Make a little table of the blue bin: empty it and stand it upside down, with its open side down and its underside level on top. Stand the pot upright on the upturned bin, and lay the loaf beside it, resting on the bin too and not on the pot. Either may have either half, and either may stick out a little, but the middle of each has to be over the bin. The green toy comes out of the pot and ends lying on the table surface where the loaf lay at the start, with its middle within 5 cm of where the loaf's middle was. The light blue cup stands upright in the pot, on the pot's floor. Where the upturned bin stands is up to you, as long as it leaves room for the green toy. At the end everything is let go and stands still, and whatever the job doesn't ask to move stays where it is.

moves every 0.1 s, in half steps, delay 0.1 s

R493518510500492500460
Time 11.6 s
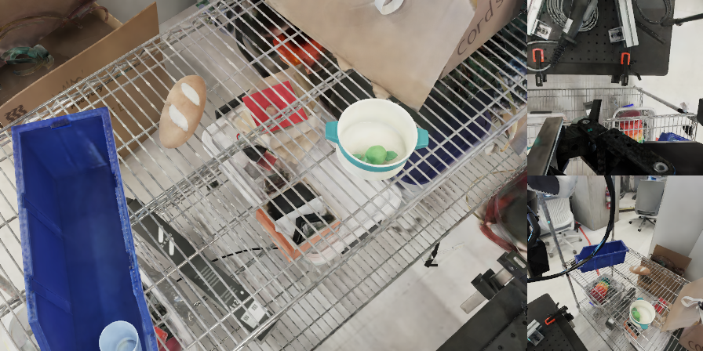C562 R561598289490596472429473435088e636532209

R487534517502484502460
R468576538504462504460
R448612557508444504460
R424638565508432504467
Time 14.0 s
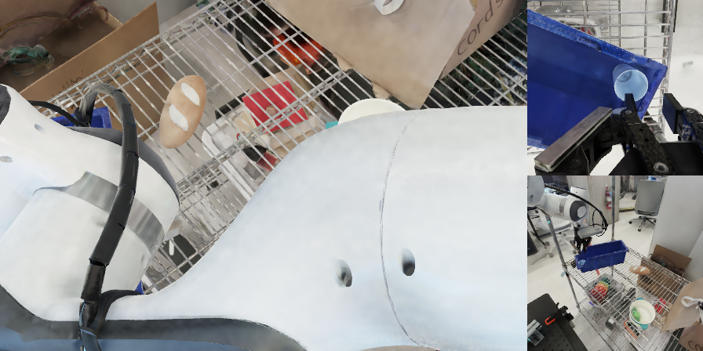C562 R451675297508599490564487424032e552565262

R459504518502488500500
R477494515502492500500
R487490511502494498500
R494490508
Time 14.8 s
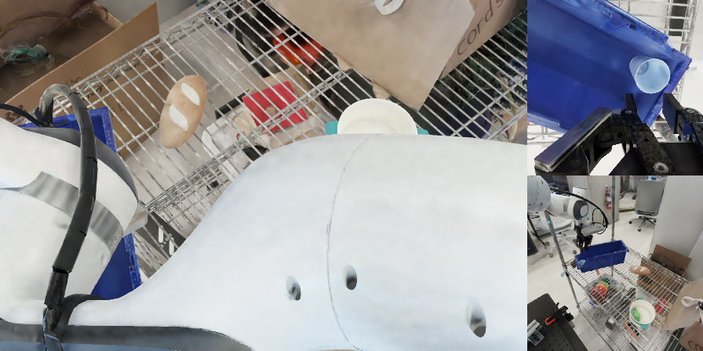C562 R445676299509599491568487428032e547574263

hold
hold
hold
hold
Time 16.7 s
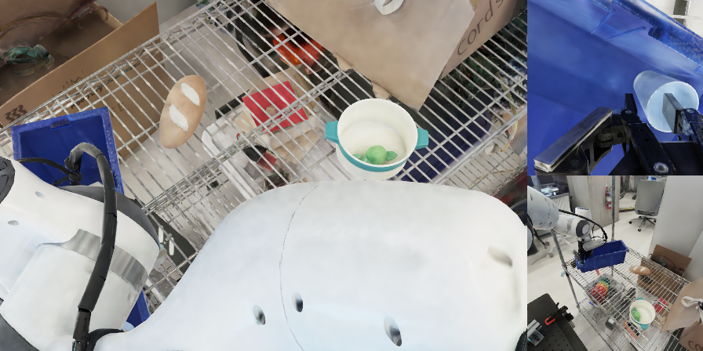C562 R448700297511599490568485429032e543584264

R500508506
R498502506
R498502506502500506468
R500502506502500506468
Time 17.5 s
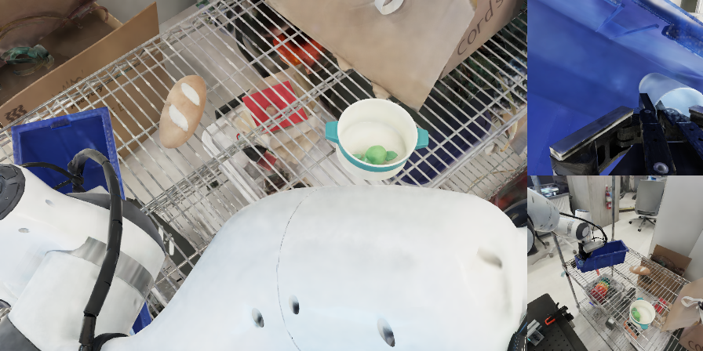C562 R447702298509599491569488428004e543585264

R506496500
R504496498
R502496496
R500496496
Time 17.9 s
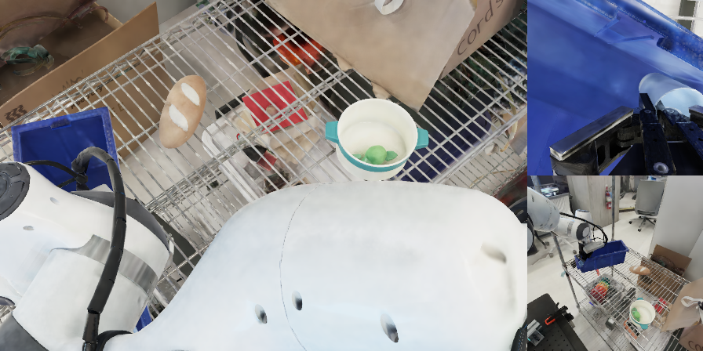C562 R448702298509599491568487428004e543584265

R498496498
hold
R496486498
R498474498
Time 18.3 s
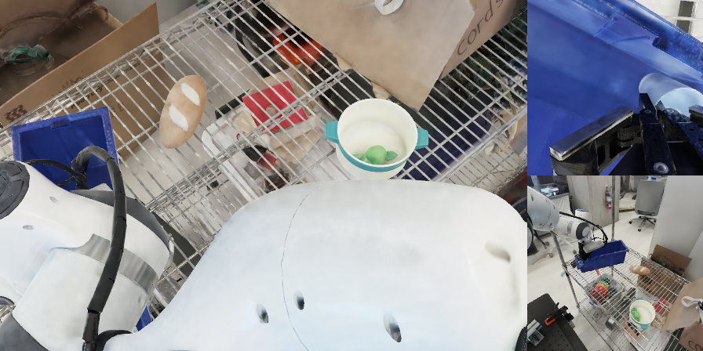C562 R448701298509599491569488428004e544583264

R498464498
R500458496
R504468494
R508482493
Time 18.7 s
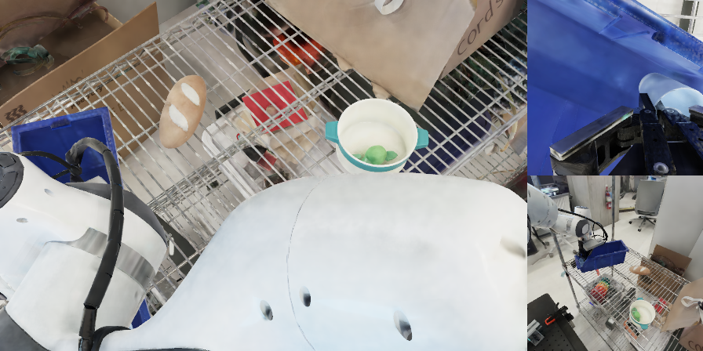C562 R447696299507599492569490428004e544581264

R511492491
R511498491
R508500493
R506498492
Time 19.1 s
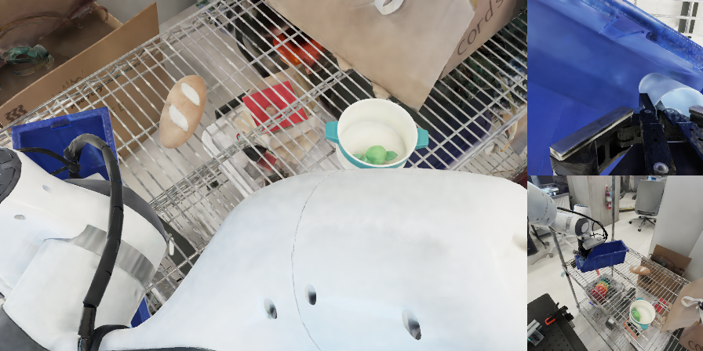C562 R447695298507599492569489428004e545580264

R504498494
R502496496
R498498496
R496498498
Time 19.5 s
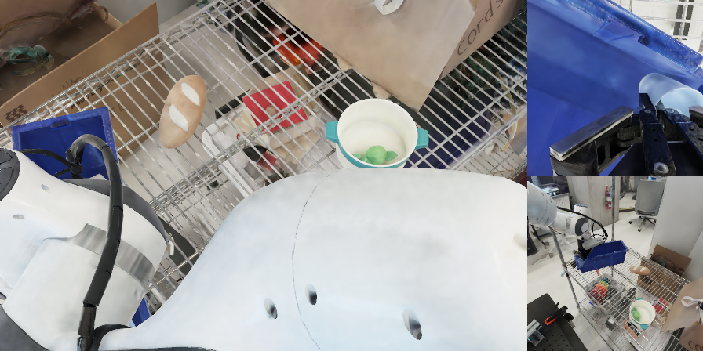C562 R448695298509599492569488428004e545579264

R496500498
R494500498
R494500498
R494500500
R496502500
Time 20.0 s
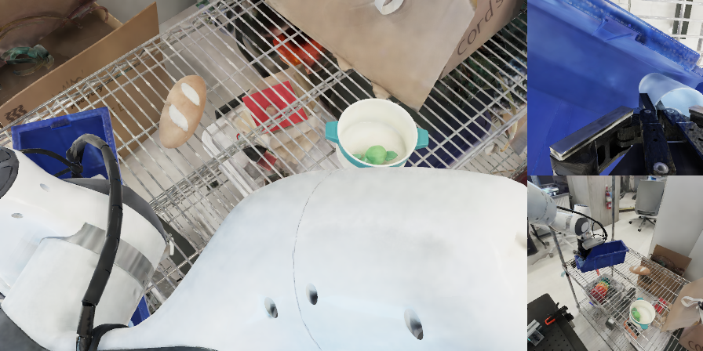C562 R448695298509599491568487428004e545579264

hold
R498504502
R498504502
R498504502
R498504502
R498504502
R498504502
R498504502
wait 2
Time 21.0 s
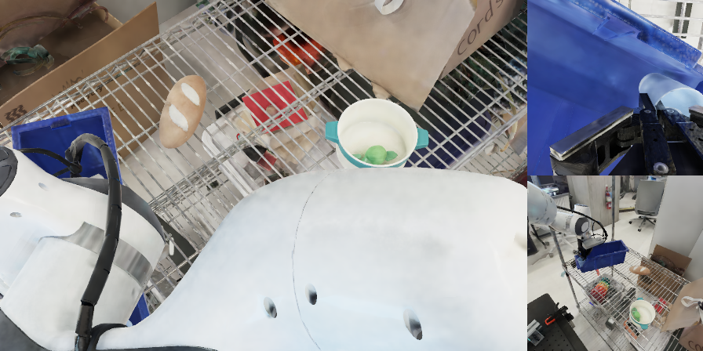C562 R448695298509599491568487428004e545580264

hold
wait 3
R502480500
R502460500
R502410498
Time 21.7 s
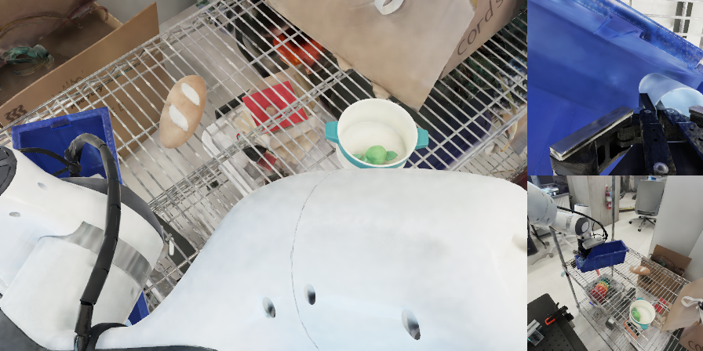C562 R447694298509599491568487428004e545579264

R504364498
R510324501
R516302503500504500496
R546326535498528500496
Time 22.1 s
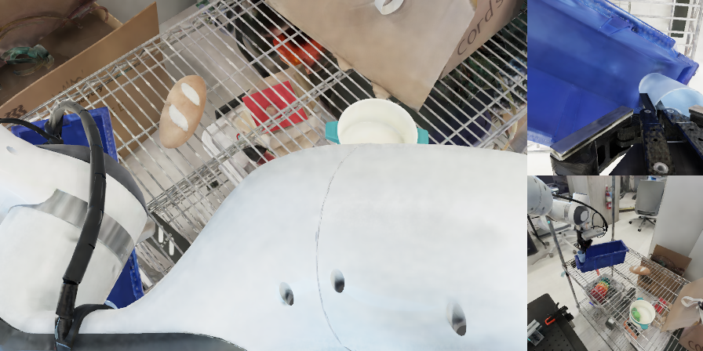C562 R446678299509599491568488428004e547574263

R574360569498552500496
R602416604498576500496
R625460626498588498496
R634490630498594498496
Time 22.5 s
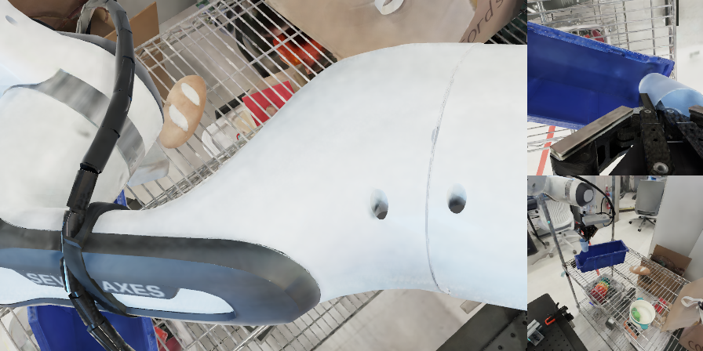C562 R453657310506599489548488413004e554563265

R630504628500598498496
R623514626502600500496
R619518623504600502496
R619524621504600502496
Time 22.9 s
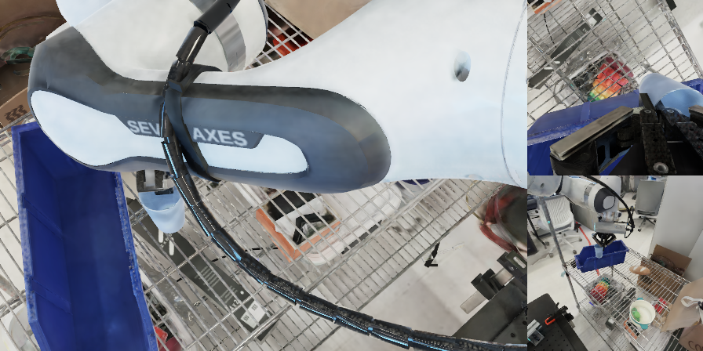C562 R470658332502599486502486401004e562559270

R619530623504600502496
R619532623504600500496
R617534625504600500496
R612534629504600502496
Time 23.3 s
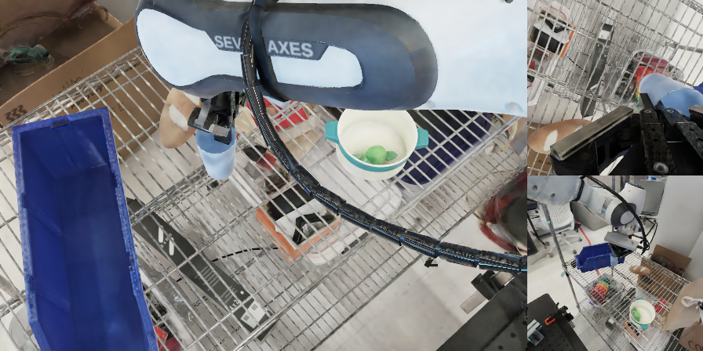C562 R487663352496599487454486412004e567558276

R610538633504600502496
R608544637504600500496
R608548639504600500496
R602560640504598500496
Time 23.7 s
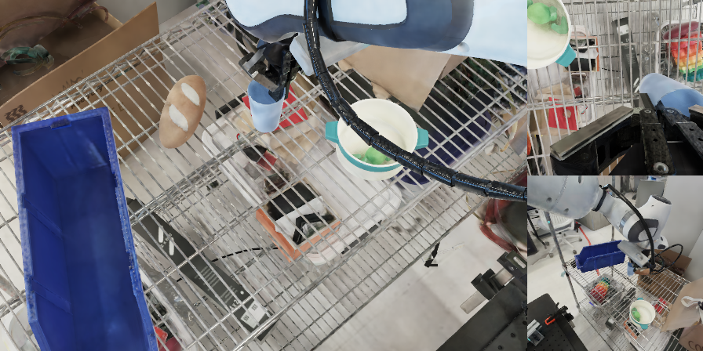C562 R505667372490599491417487446004e570560281

R596572640506594500496
R567608610506572500496
R543640581506548498496
R517642547504528498496
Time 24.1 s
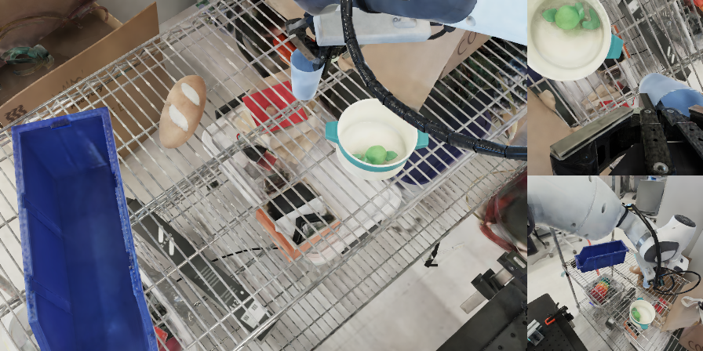C562 R520680389487599496402487488004e571569289

R502630530506514498496
R495594524506508500496
R495560522506504502496
R497536522506504502496
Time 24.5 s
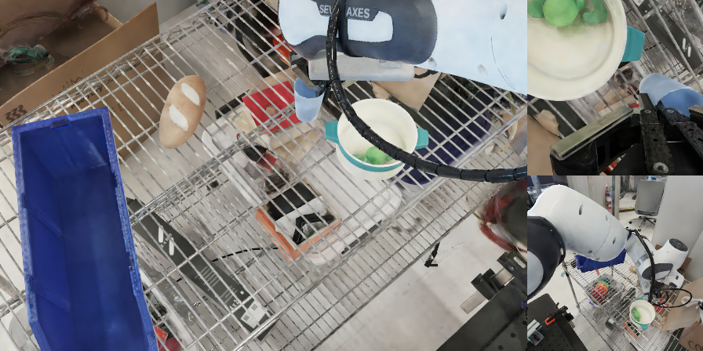C562 R520697391489599496401489492004e569579293

R501524522506504502496
R503514520506504502496
R503510516504504502496
R503506516504504502528
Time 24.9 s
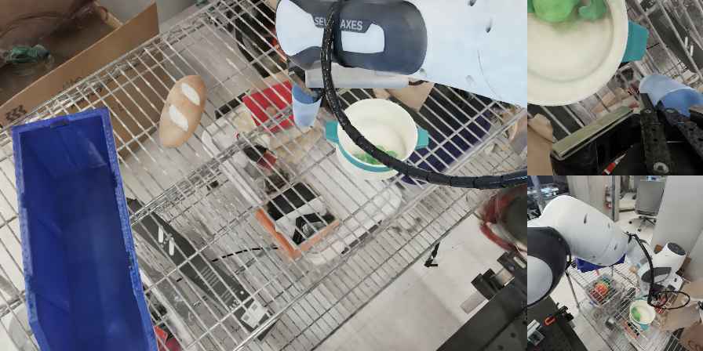C562 R520701391489599497401489492004e569582294

R503502514504504502528
R503502514504504502526
R503502512504502502516
R503502510504502502506
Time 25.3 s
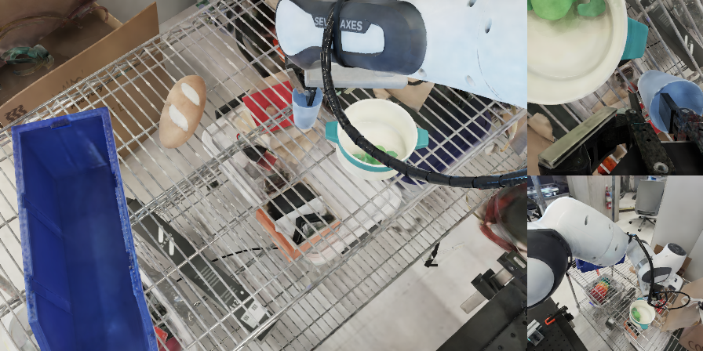C562 R520701392489599497401488493029e569583295

R504502506
R502502502
hold
hold
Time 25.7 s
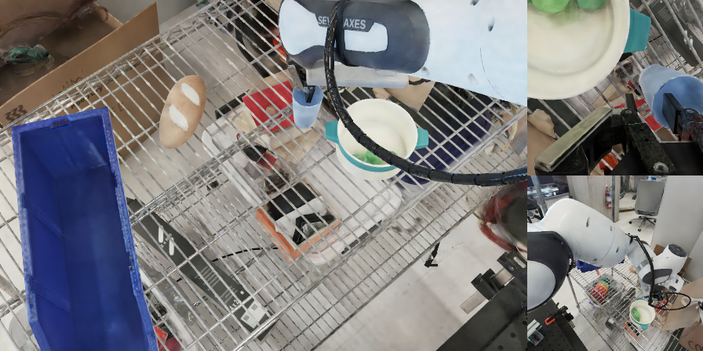C562 R520702394488599499401487494032e569583295

hold
hold
R502500496
R502500496
R502500496
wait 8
R502496500
R502496500
R504496500
R504498500
hold
hold
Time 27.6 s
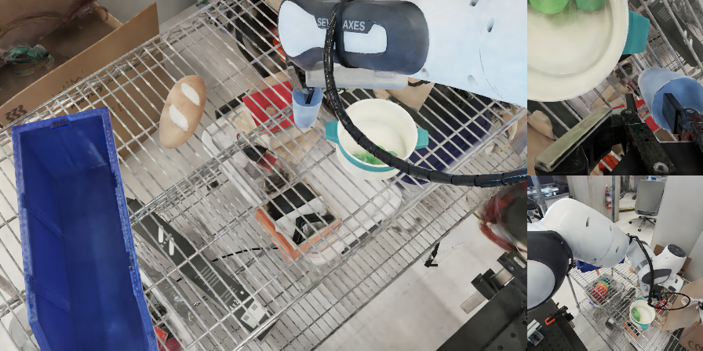C562 R520702393487599499401487494032e569583295

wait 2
R502480500
R500462500
R498416498
R496376492
R472362458498496498518
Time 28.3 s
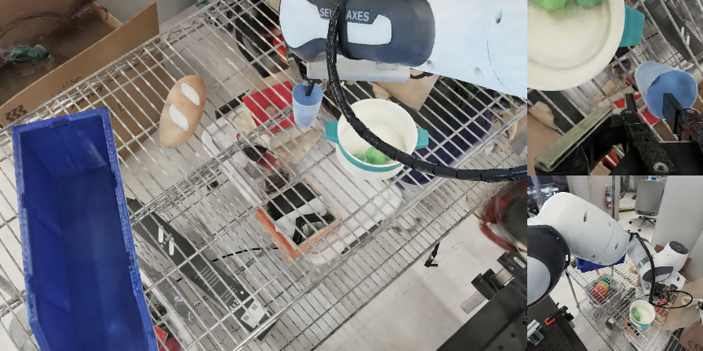C562 R519694395486599501401486494032e570578293

R448362427498494496518
R418400391500492494516
R400436368500492492506
R390466357502492492500
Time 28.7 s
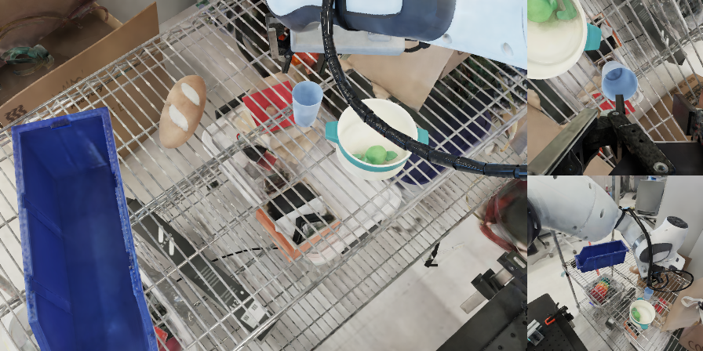C562 R507675384485599500402485489050e568567285

R390480363504492492500
R392482373508494494500
R393478379508494494500
R391474381508494496500
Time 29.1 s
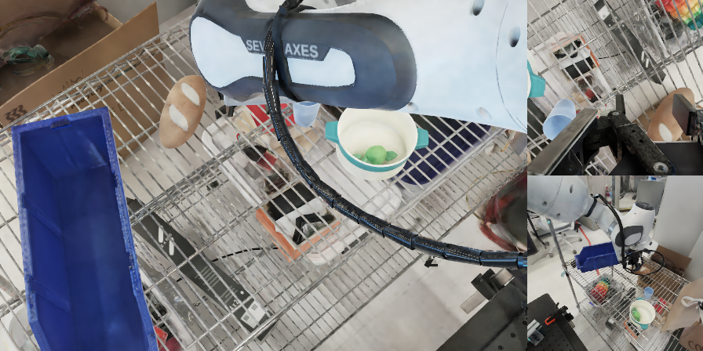C562 R490673365486599501402486483050e563561275

R389472383508492496500
R385472385510492497500
R383474385510494499500
R390478395508494498500
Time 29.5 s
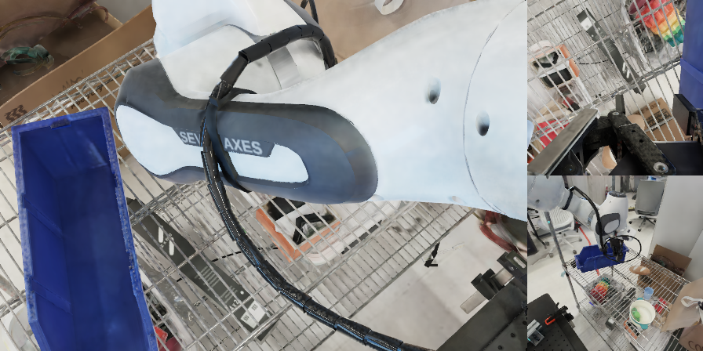C562 R472669346486599503403487477050e559558266

R399480408508496498500
R424484437508498498500
R440486462506500498500
R463490490
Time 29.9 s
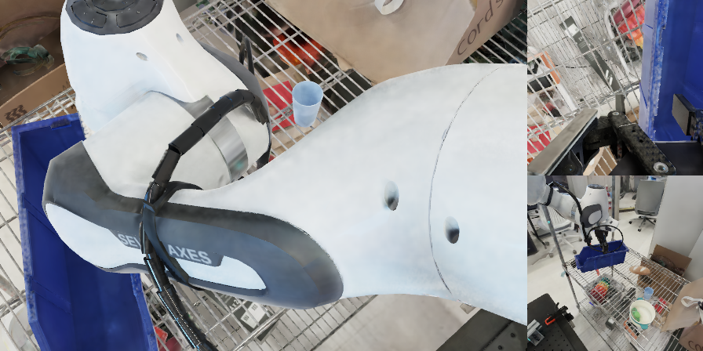C562 R458666330486599505405488473050e556557259

R478494507
R485498513
R489502513
R489502513
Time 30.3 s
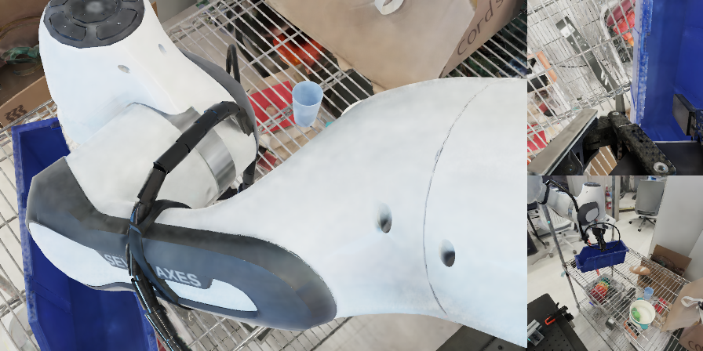C562 R456665328486599506405488473050e555558257

R489504511
R492506507
R494506506
R496506502
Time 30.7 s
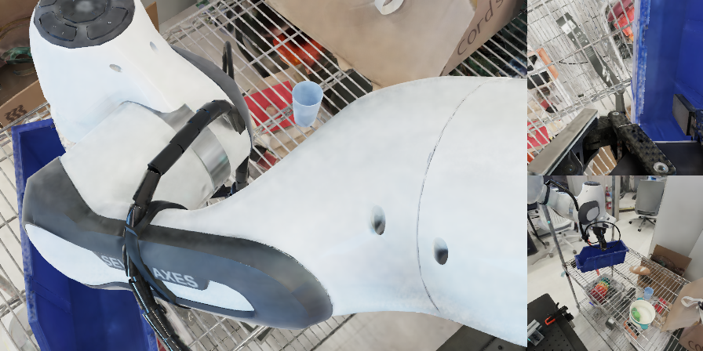C562 R455665329486599507404489474050e554558258

hold
hold
hold
R502496498
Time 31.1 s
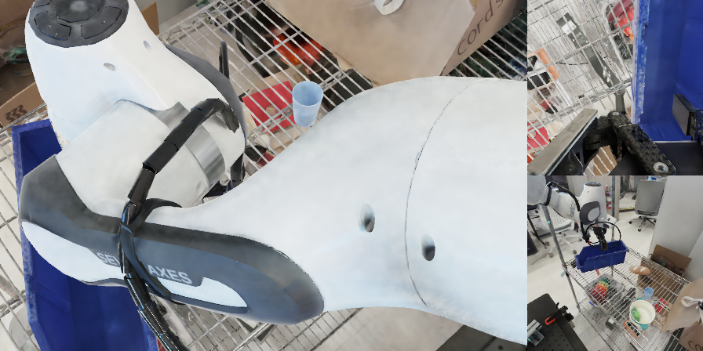C562 R454666330487599507404489474050e554560259

R502498498
R504498498
R504498498
R504498498
R504498498
R504498498
R504498498
R504498498
R504498498
R504498498
R504498498
R504498498
R500512498
R498524500
R492550504
R486570507
R477584511
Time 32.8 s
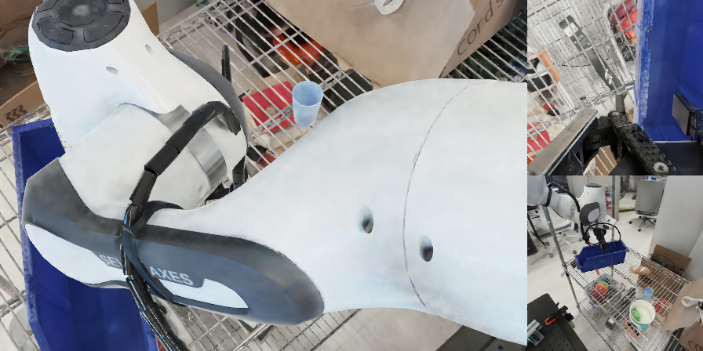C562 R455668329488599506404490474050e553560259

R471588516
R467586518504500504500
R463580520504500506500
R463568520504500506500
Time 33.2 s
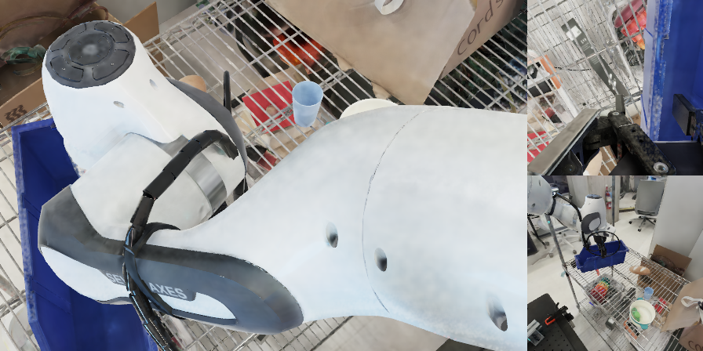C562 R456680329490599506404492474050e550566260

R463560520504502508500
R465542518502502508500
R467526516502502508500
R467516512502502508460
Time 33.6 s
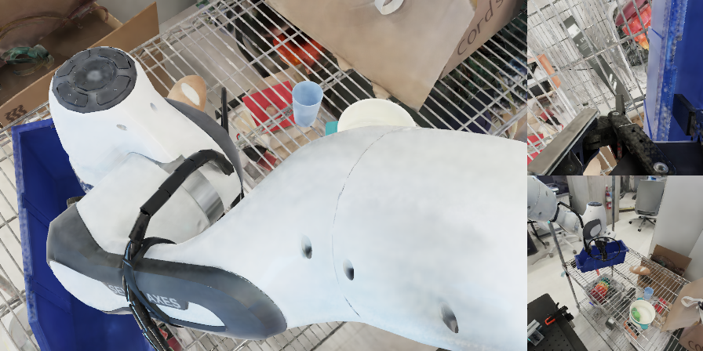C562 R455686330490599507404493473050e548570262

R469512512502502508460
R471512510502502508460
R471514508502502508463
R476514507500502506473
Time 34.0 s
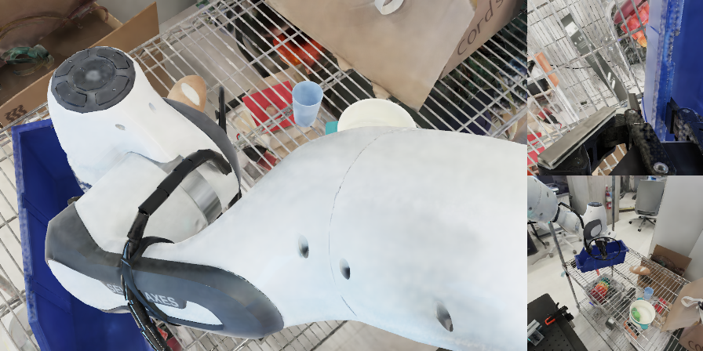C562 R454686331489599507404491473021e548571262

R484512507500502504484
R494510506500500502491
R498510504500500500491
R500510502500500500491
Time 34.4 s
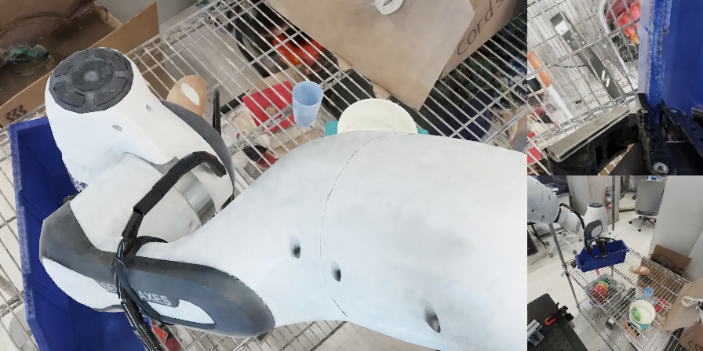C562 R451686331487599508404489474009e547572262

R502510500
R504510500
R504510498
R504510498
R504498498
R504486498
R504476498
R504466498
R504466498
R504466498
R504466498
R504466498
R506468496
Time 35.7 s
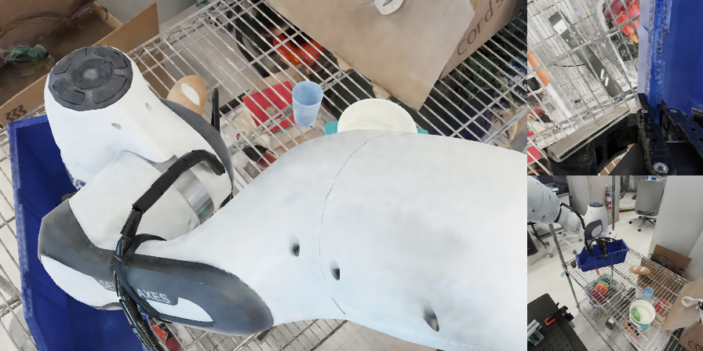C562 R450686332486599508404489474009e547572263

R508474494
R510482495
R510492495
R510500495
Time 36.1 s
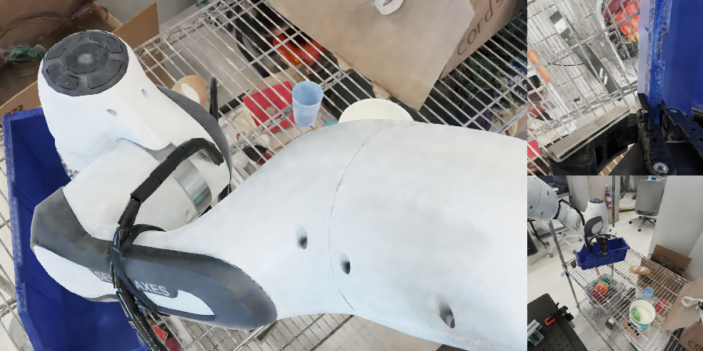C562 R450681332486599507404488475009e548571262

R508506494
R506506496
R504504498
hold
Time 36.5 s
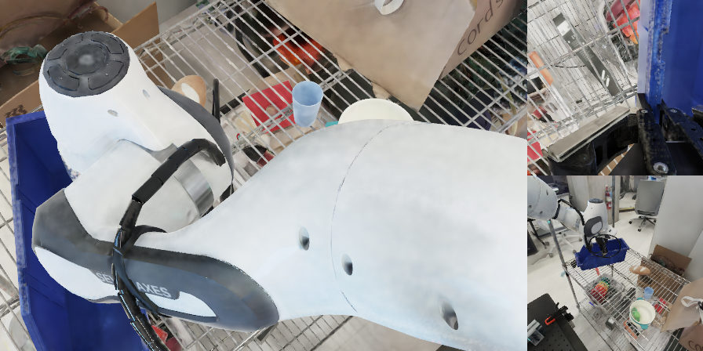C562 R451682331487599507404489475009e548570262

R498498502
R498496504
R498498504
R498500504
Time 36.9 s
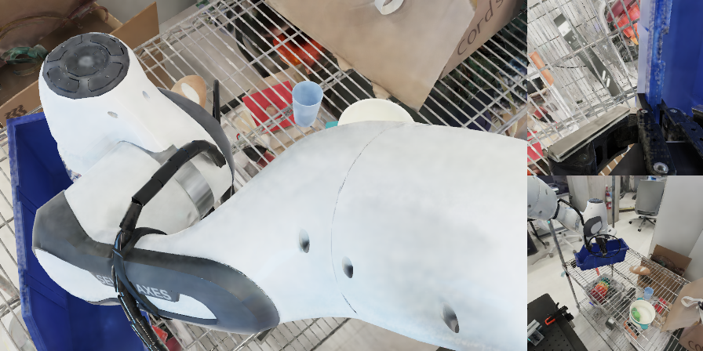C562 R451682331487599507404489475009e548570262

R498502504
hold
hold
hold
hold
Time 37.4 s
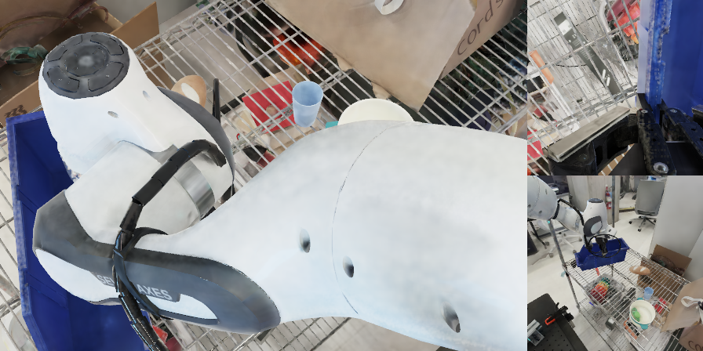C562 R451682331487599507404490474009e548570262

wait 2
R505498510500492500491
R513494521500484500491
R527490544500468500491
R542486563498454500491
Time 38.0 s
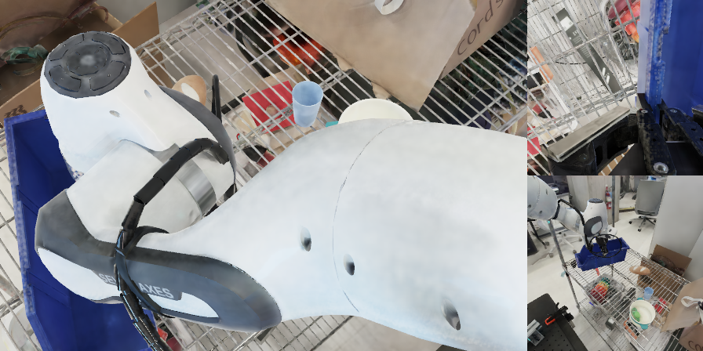C562 R452682333487599508405490470009e549570263

R552488575496442502491
R555490580496436502491
R555492578494434502491
R552494573494434500491
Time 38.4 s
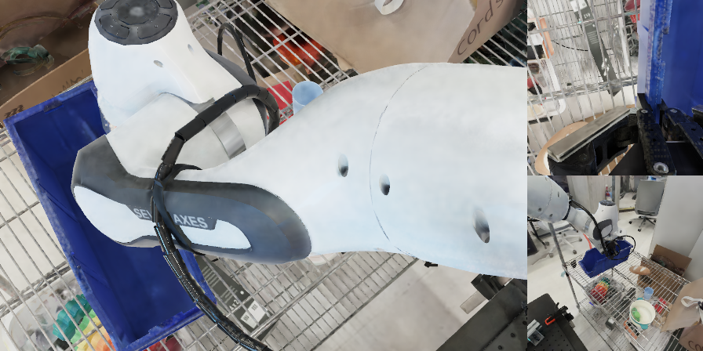C562 R460681345485599506416491446009e553569270

R548494569494432500491
R546496571494432500491
R542500573494432500491
R541506577494434500491
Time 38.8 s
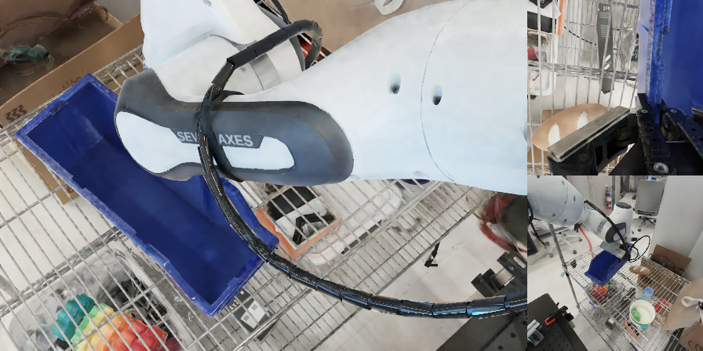C562 R469680356485599501438491422009e559570278

R534514570494442500491
R526522564494450500491
R513532545494464500491
R502538532494476502491
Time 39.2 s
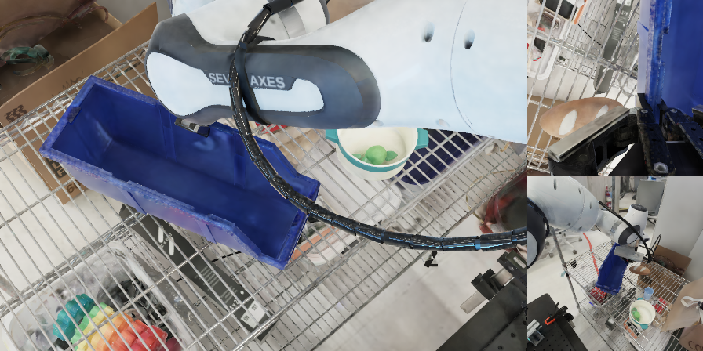C562 R477681366487599497462492408009e562574284

R495538518494486502491
R492534507494492502491
R490524503494494502491
R490512503494496502491
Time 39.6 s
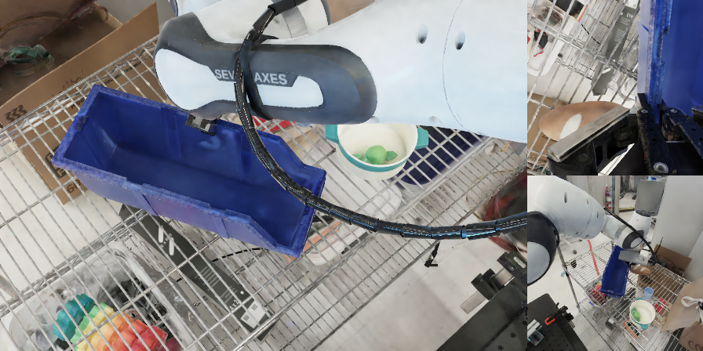C562 R478685368487599496468492406009e562578287

R492510504494496502540
R494510504494498502540
R496510504494498500540
R498514502494498500530
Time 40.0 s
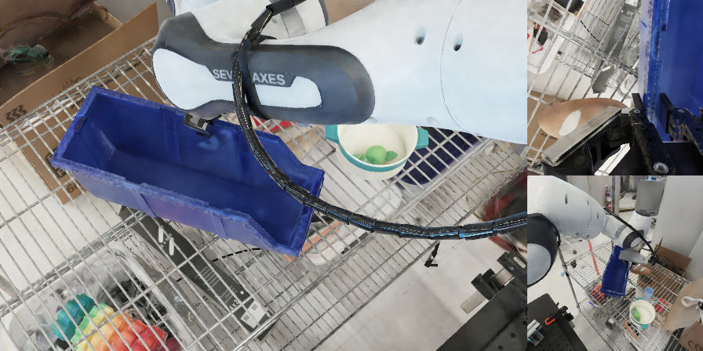C562 R477685369487599496469492405024e562579287

R500514502494498500520
R500512504496498500511
R498506504
R496500502
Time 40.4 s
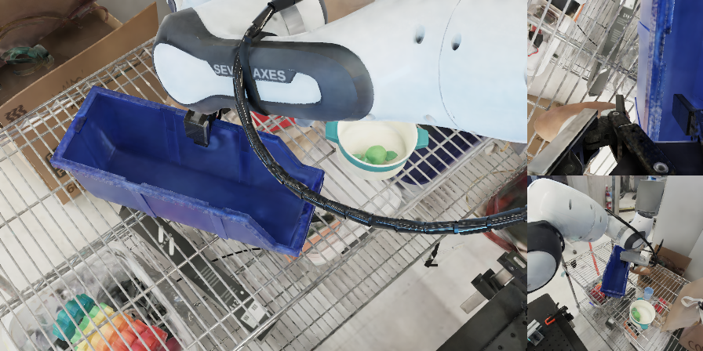C562 R477687369487599493470489405050e562582289

R496496500
R498496498
R500496498
hold
